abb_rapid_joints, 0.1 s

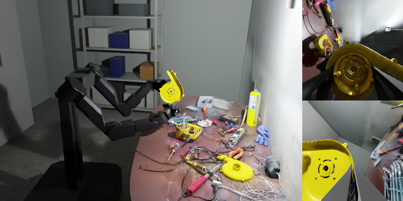R joints -42 -5 15 -56 -93 22 33, 743 45 186, 56 74 38, 49 8 -87, 4. L joints 44 3 7 92 78 45 -63, 705 91 254, 62 -79 -1, 0 -1 100, 84. Torso joints 140. Base. Camera 735 -1747 852, -9 94 -34, 100 9 0
T_ROB_R: MoveAbsJ [-41.6,-5.3,15.3,-55.6,-92.6,22.3,32.9], vmax, fine, tool0;
T_ROB_R: g_MoveTo 3.8;
T_ROB_L: MoveAbsJ [44.1,3.2,7.5,92.0,78.3,44.9,-63.4], vmax, fine, tool0;
T_ROB_L: g_MoveTo 83.8;
Set_torso [140.0];
Set_base [0.0,0.0,0.0];

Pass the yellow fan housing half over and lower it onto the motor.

T_ROB_R: MoveAbsJ [-41.6,-5.3,15.6,-55.0,-92.6,23.0,33.0], vmax, fine, tool0;
T_ROB_R: g_MoveTo 0.0;
T_ROB_L: MoveAbsJ [44.1,3.2,7.5,92.0,78.3,45.0,-63.3], vmax, fine, tool0;
T_ROB_L: g_MoveTo 43.7;
